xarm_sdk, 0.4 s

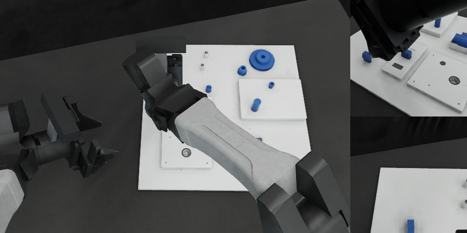R 574 -78 68, 78 -21 -58, -26 -97 1, 28. L 471 76 90, 25 -88 -41, -96 -28 1, 73. Camera 169 6 763, 42 -11 -90, -27 -96 -1
right.set_servo_cartesian([574.2, -77.8, 68.1, 179.4, -54.2, -14.5])
right.set_gripper_position(318)
left.set_servo_cartesian([471.2, 75.9, 89.9, 178.9, -65.8, -72.8])
left.set_gripper_position(841)

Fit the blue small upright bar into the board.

right.set_servo_cartesian([612.8, -91.9, 53.9, 180.3, -53.8, -14.8])
right.set_gripper_position(319)
left.set_servo_cartesian([471.2, 75.9, 89.9, 178.6, -65.8, -72.6])
